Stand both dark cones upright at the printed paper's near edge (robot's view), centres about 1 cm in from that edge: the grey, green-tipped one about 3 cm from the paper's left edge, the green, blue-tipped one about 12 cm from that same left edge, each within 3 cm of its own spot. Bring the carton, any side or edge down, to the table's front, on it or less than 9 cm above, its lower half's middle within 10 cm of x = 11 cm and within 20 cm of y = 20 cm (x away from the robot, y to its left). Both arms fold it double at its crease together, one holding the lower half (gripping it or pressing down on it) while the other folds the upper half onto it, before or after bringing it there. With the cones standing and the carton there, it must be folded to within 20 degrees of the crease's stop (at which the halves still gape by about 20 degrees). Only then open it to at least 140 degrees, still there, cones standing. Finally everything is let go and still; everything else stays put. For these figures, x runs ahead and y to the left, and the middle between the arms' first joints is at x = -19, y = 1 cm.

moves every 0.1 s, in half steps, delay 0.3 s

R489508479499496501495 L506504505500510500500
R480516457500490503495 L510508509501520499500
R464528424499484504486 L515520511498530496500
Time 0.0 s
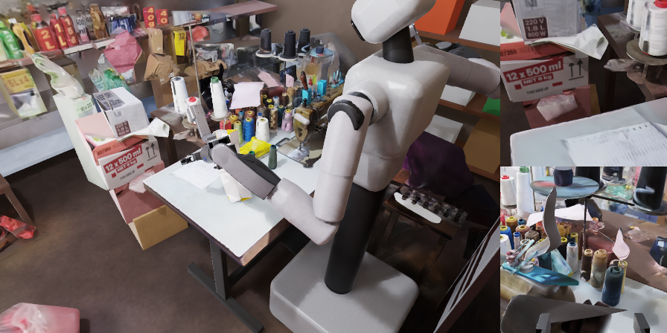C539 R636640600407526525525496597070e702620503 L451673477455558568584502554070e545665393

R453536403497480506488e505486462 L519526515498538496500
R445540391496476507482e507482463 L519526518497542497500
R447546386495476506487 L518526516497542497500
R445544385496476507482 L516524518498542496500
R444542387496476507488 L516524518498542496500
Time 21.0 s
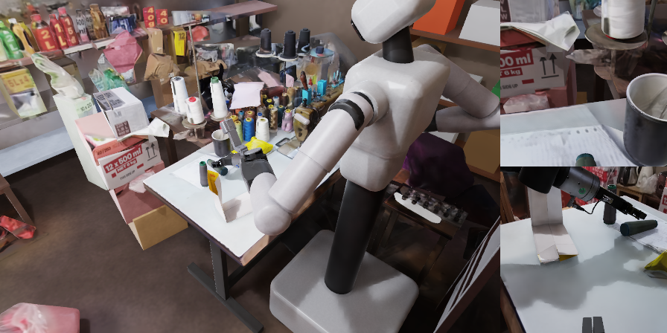C539 R568685500406524475475500597000e693636479 L468701507445551567578501563051e514646386

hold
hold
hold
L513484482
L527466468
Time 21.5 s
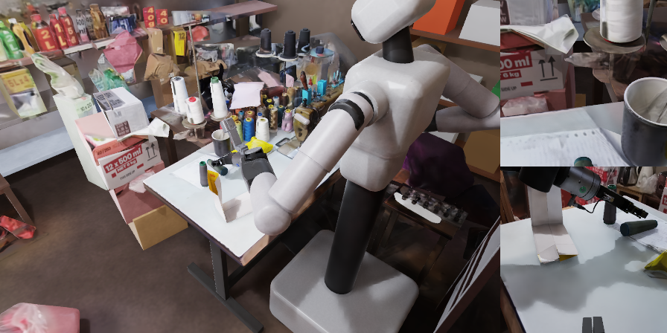C539 R568685500406524475475500597000e693636479 L469700507446550567578500563051e514646386

L528444466491498489496
L524430471481492480500
L499432501473490476494
L483454528467492468500
L467468543466492466500e473540627
L457480542465492468500e465518639
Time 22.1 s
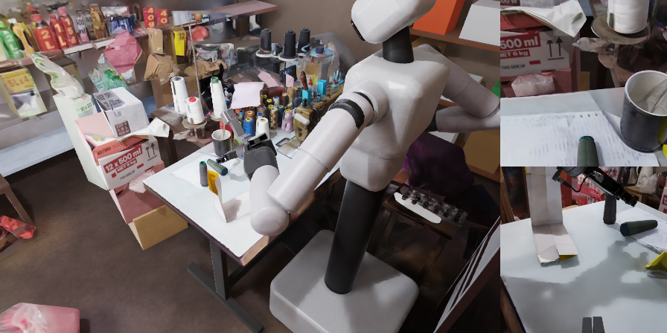C539 R568685500406524475475500597000e693636479 L474691499450564558575499567048e511641384

L458488546465496468500
L454488545462500468500
L457522542466504472500e427392607
L433548526467504483500
L464566519477502484500
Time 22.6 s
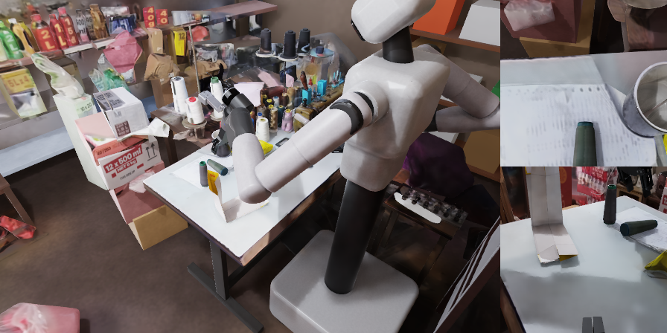C539 R568685500406524475475500597000e693636479 L471688508476593529572497569045e503644412

L484560515488500489500
L492536503494500495500e498484523
L497514497e492482506
L488498492
L493502493
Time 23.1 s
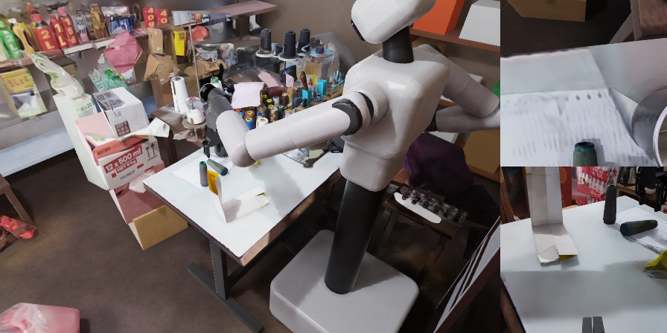C539 R568685500406524475475500597000e693636479 L463699514491599511574499567045e496631433

L494502495
L496502496
L497502497
hold
hold
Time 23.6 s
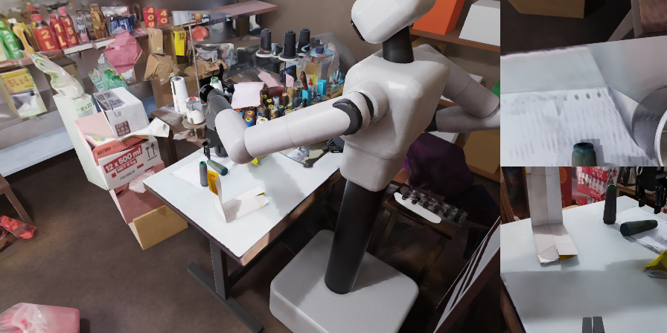C539 R568685500406524475475500597000e693636479 L463700514492599510574499567045e496629433

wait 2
L497520503
L494540503
L501550501
L503546503e499492510
L503540503e496484510
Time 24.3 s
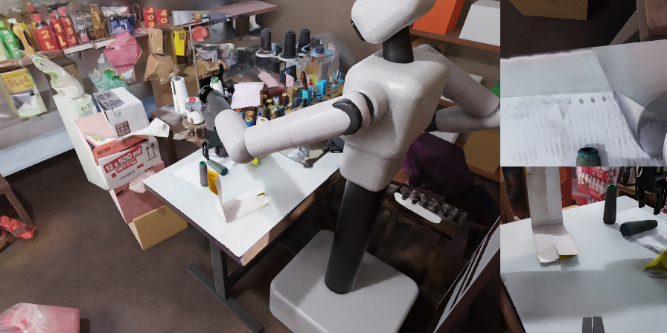C539 R568685500406524475475500597000e693636479 L461702514491599510574500567045e496630434

L491530498
L494526500
L500526503
L501518501500500500460
L504508498500500500460e496490502
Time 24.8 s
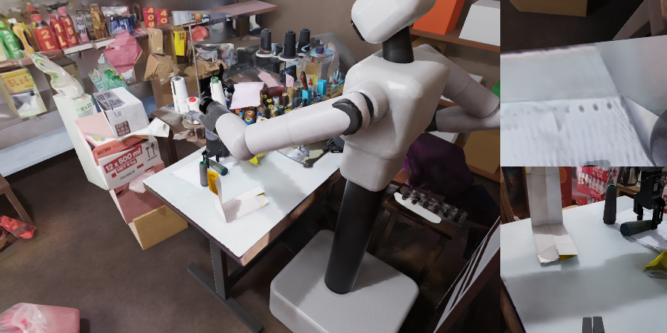C539 R568685500406524475475500597000e693636479 L461712515491599510574500567045e497629437

L503502500500500500468e494490500
L503500500499502501471
L504500501500502500471
L506500503499502499471
L506500503
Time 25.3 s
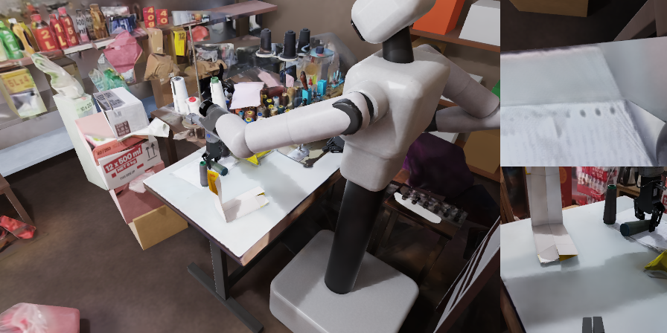C539 R568685500406524475475500597000e693636479 L460715515491599510573500568029e497629438

hold
hold
hold
hold
hold
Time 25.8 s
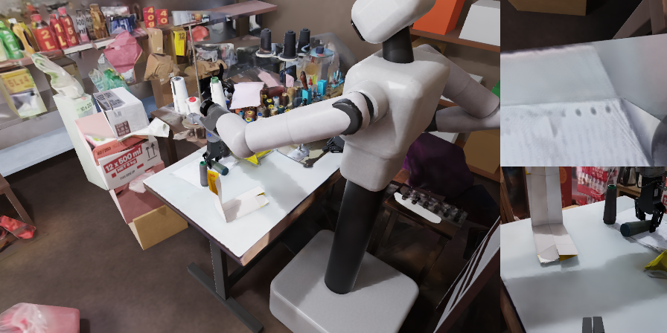C539 R568685500406524475475500597000e693636479 L461715515492599510574500567029e497629438

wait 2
L500476500
L500452500
L497414506504500504490
L498392509505500510490
L488392508508496527490e471452460
L483402506510492542490e474456457
